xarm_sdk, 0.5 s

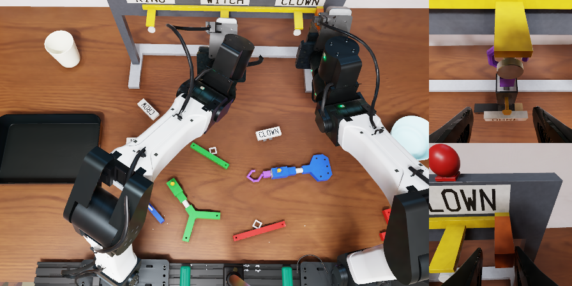R 503 -173 252, 97 -1 -24, -2 -100 -1, 24. L 484 30 196, 86 -3 -52, -2 -100 2, 50. Camera 10 43 892, 34 1 -94, 1 -100 0
right.set_servo_cartesian([502.6, -173.0, 251.5, -178.7, -76.4, -2.2])
right.set_gripper_position(228)
left.set_servo_cartesian([484.3, 29.5, 196.3, 178.2, -58.8, 0.1])
left.set_gripper_position(473)

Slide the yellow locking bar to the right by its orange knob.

right.set_servo_cartesian([515.4, -190.2, 252.2, -176.6, -77.4, -3.5])
right.set_gripper_position(204)
left.set_servo_cartesian([484.3, 29.6, 196.3, 178.2, -58.9, 0.2])
left.set_gripper_position(466)
